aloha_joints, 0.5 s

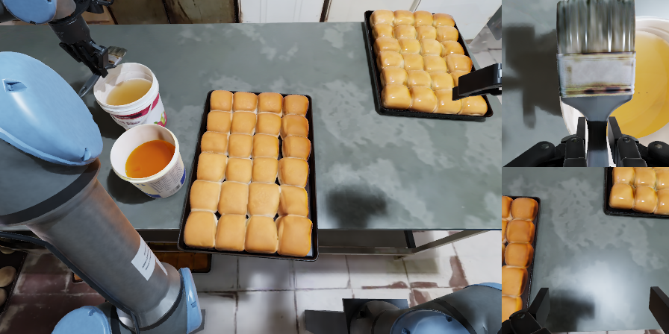R joints -73 -54 -112 -76 81 14, 374 -376 422, 49 -2 -87, -2 -100 1, 88. L joints -66 -113 -76 -81 90 41, 652 445 227, -1 0 -100, -31 -95 0, 22. Camera 63 -1 753, 47 2 -88, 1 -100 -2
[-1.155, -1.978, -1.324, -1.412, 1.572, 0.712, 0.25, -1.279, -0.935, -1.953, -1.333, 1.416, 0.252, 1.00]

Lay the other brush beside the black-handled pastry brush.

[-0.963, -1.882, -1.459, -1.369, 1.572, 0.821, 0.00, -1.279, -0.935, -1.953, -1.333, 1.416, 0.252, 1.00]
